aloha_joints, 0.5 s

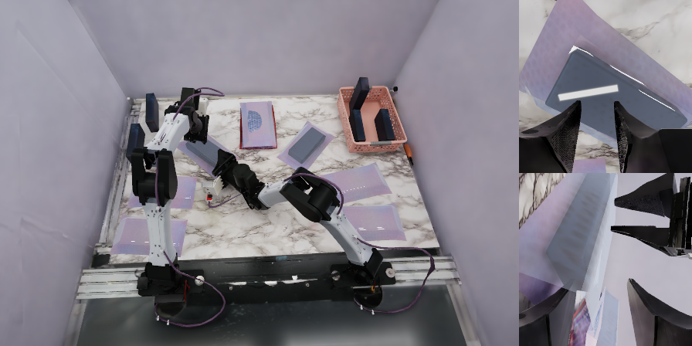R joints 51 140 79 53 5 -90, 429 155 51, 68 72 -17, 11 12 99, 53. L joints -8 128 109 -43 0 0, 511 237 64, 46 -7 -89, -14 -99 0, 33. Camera -148 45 959, 49 -3 -87, -4 -100 1
[-0.131, 2.235, 1.897, -0.746, 0.006, -0.008, 0.39, 0.896, 2.452, 1.372, 0.917, 0.085, -1.575, 0.61]

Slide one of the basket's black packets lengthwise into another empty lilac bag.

[-0.131, 2.250, 1.886, -0.752, 0.007, -0.009, 0.39, 0.894, 2.457, 1.381, 0.883, 0.083, -1.573, 0.61]
